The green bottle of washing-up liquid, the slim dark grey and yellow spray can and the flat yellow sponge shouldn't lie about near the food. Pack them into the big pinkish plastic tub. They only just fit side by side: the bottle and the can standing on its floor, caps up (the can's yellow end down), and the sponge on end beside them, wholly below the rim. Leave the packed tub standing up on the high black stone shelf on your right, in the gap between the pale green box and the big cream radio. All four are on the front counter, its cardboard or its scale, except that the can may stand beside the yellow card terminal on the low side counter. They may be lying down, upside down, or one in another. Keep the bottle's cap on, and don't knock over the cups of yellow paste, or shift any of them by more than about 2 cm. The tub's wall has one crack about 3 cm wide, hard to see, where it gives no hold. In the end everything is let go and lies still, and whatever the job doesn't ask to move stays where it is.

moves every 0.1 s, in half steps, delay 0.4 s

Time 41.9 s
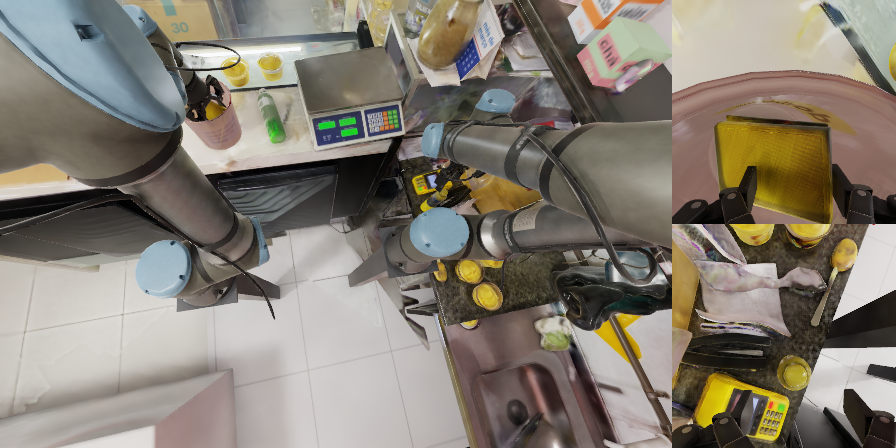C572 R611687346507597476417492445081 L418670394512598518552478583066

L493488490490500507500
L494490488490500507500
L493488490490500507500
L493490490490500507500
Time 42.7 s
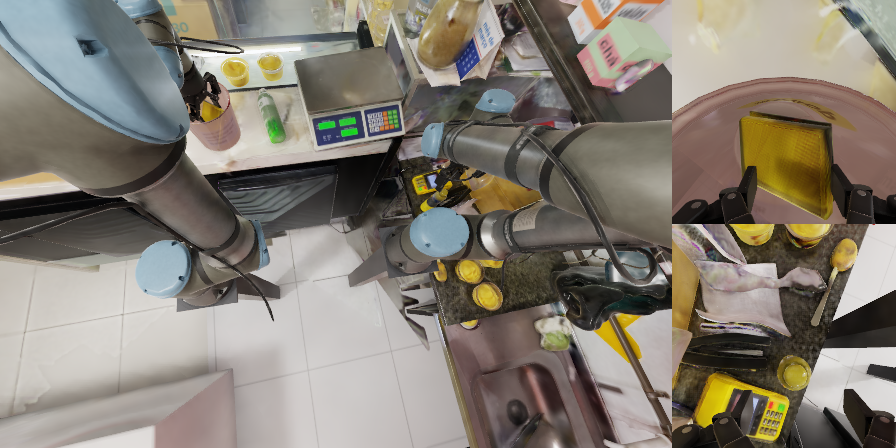C572 R611687346507597476417492445081 L415666390503600505554494584066

L495496494494500505500
L496496492495500504500
L498496493495500504500
L496494495
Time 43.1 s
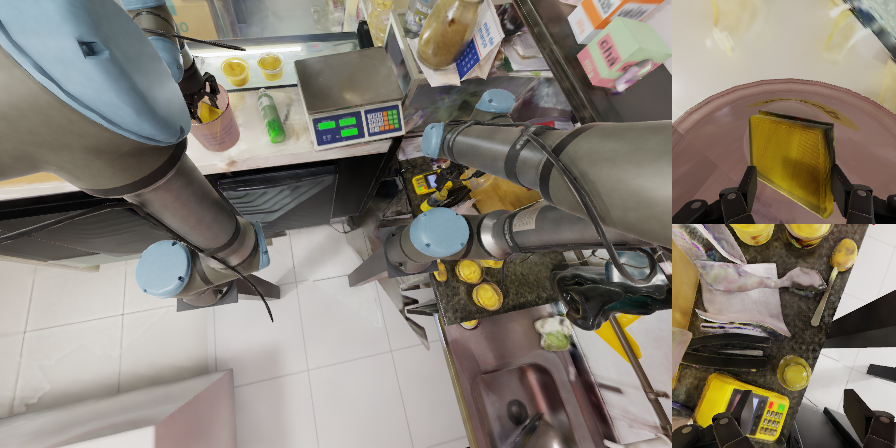C572 R611687346507597476417492445081 L414664388500600499554501584066

L497496498495500504500
L496498495
L496496495496500502500
L496498495496502502500
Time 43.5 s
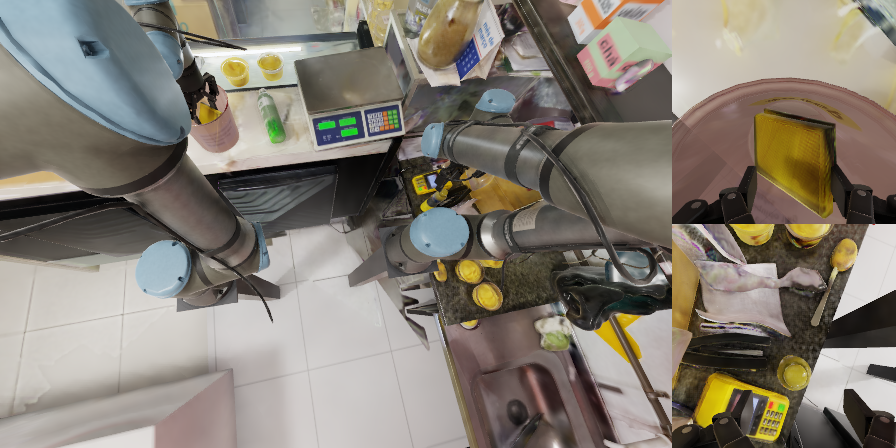C572 R611687346507597476417492445081 L413664387497600495554505584066

L495496496
L497498498498500503500
L498498496496500502500
L496496495495500504500
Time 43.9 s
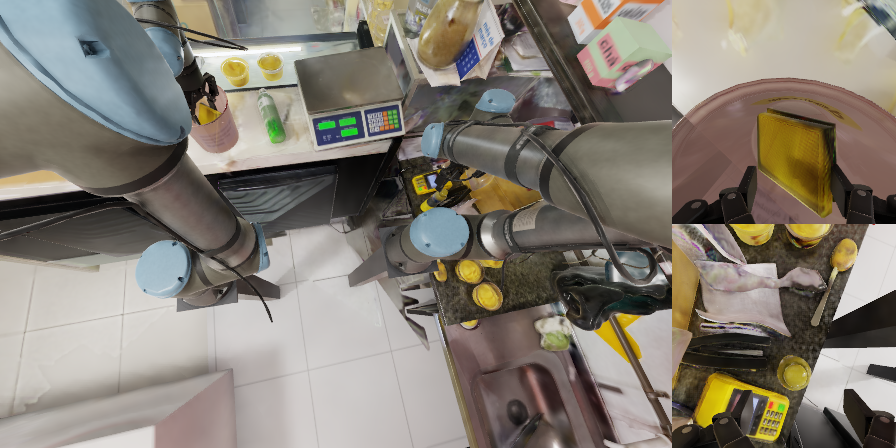C572 R611687346507597476417492445081 L413663386496600493554508584066

L496496495
L496498495498500503500
L497498498496500502500
L498498496
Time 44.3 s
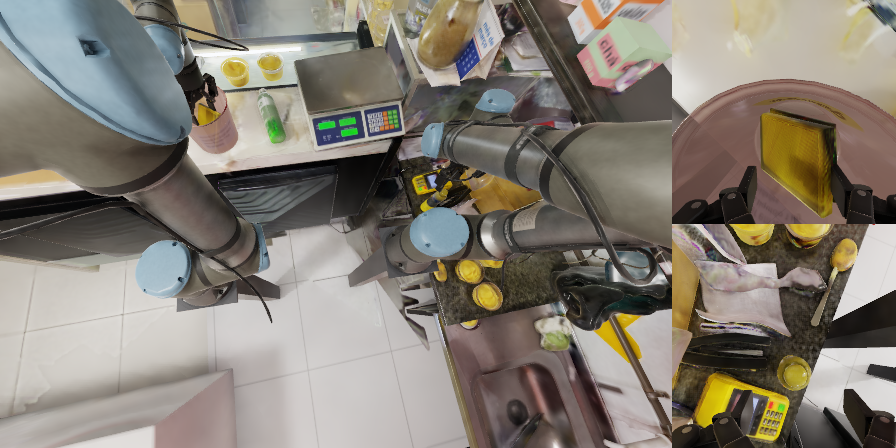C572 R611687346507597476417492445081 L412663386494599490555511583066

hold
hold
hold
hold
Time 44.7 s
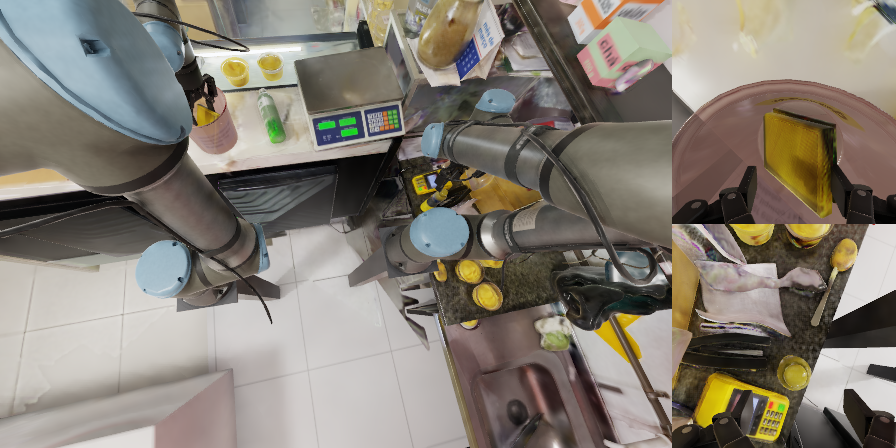C572 R611687346507597476417492445081 L412662385493599488555514583066

L497498500503494500500
L496498499504488498500
L493498500507484498500
L493498500505486496500
L493498500507486498500
L493498500507486498500
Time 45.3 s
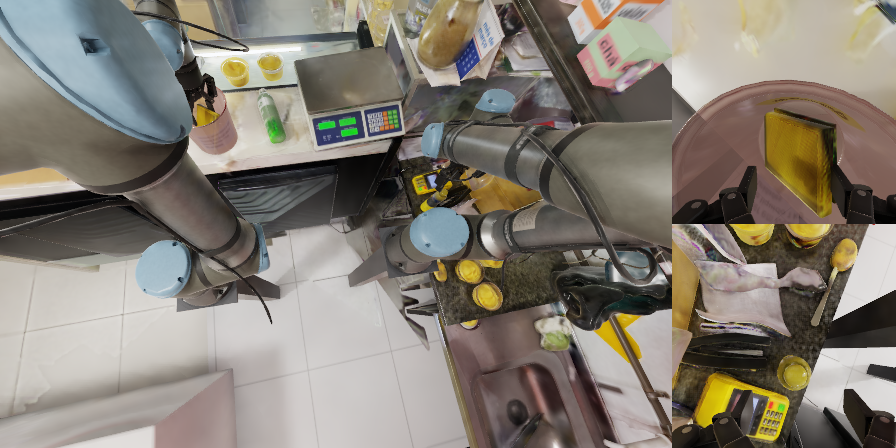C572 R611687346507597476417492445081 L411662385493599488553514584066

L493498500507484498500
L494498501505486496500
L494498501507486498500
L496498499507486498500
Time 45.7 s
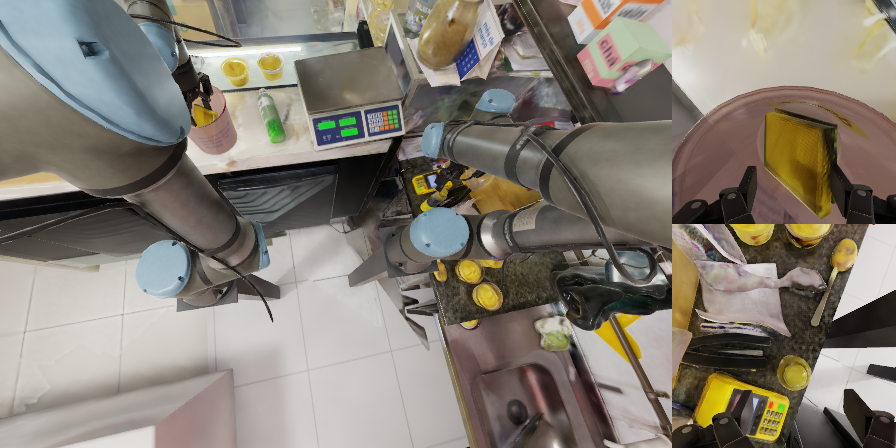C572 R611687346507597476417492445081 L410662385496600491545510589066

L494498498507484498500
L494498498507484498500
L493498500507484498500
L494498501507486498500
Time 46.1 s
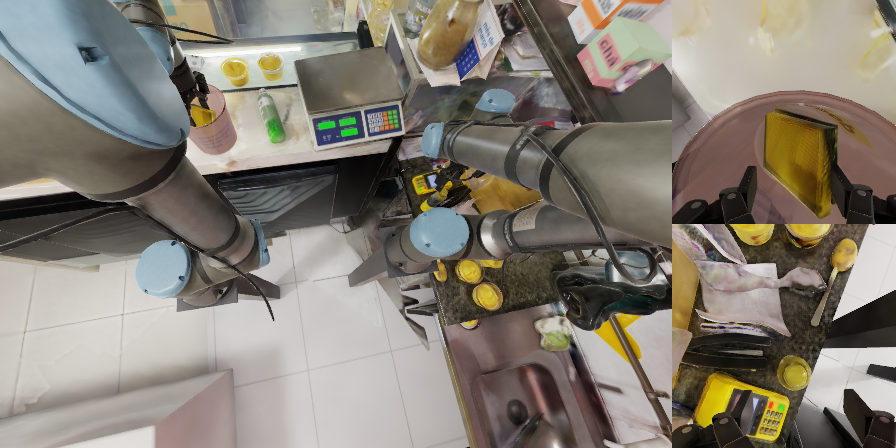C572 R611687346507597476417492445081 L409662384498600495537505593066

L496498499507486498500
L496498499507486498500
L496498499506484499500
L496498499507484500500
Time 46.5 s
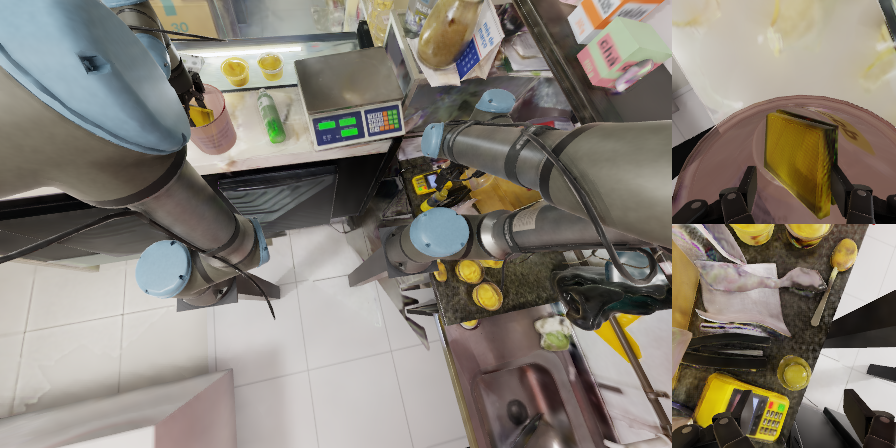C572 R611687346507597476417492445081 L408661384500600499528501596066

L497498498507486500500
L495498496508486499500
L496500499504492498500
hold
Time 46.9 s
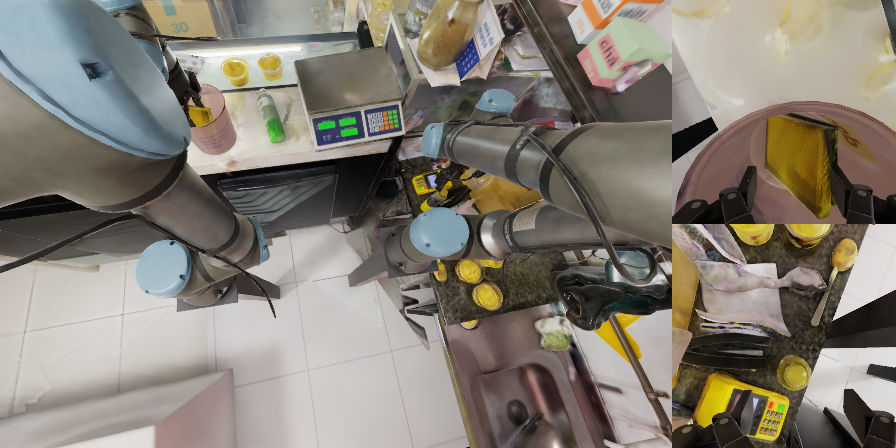C572 R611687346507597476417492445081 L408661384501600503519497598066

L499496504
L501494506
L500490507
L501490508
